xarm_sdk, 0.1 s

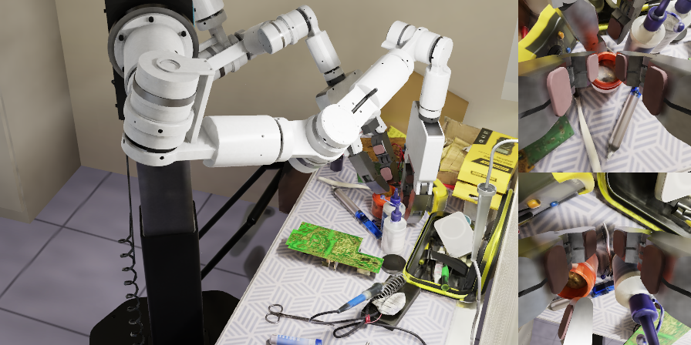R 579 -133 28, -4 2 -100, -12 -99 -2, 33. L 533 -82 81, 40 -41 -82, -71 -70 0, 35. Base. Camera 3 -1627 1310, 11 80 -60, 99 -14 0
right.set_servo_cartesian([578.8, -133.5, 28.3, -179.1, 2.4, -6.9])
right.set_gripper_position(280)
left.set_servo_cartesian([533.0, -82.3, 81.3, 179.8, -35.2, -45.5])
left.set_gripper_position(289)
base.move(0.0, 0.0, 0.0)

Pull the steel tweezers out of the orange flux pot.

right.set_servo_cartesian([577.3, -133.2, 26.2, -179.2, 2.5, -6.9])
right.set_gripper_position(278)
left.set_servo_cartesian([533.0, -82.3, 81.4, 179.8, -35.1, -45.5])
left.set_gripper_position(285)
base.move(-0.1, 0.0, 0.0)
